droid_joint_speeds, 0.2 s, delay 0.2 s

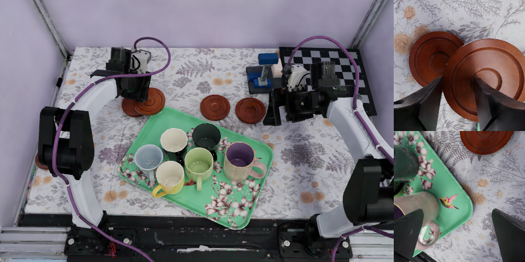R joints 3 86 68 -41 -29 -8, 337 -212 156, 43 50 -75, 41 -85 -33, 89. L joints -8 111 83 -25 6 11, 473 228 93, 58 -20 -79, -35 -94 -2, 38. Camera -176 4 948, 51 3 -86, 1 -100 -2

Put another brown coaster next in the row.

[0.00, 0.00, 0.00, 0.00, 0.00, 0.00, 0.00, -0.15, 0.25, 0.38, -0.16, -0.07, -0.10, 0.73]
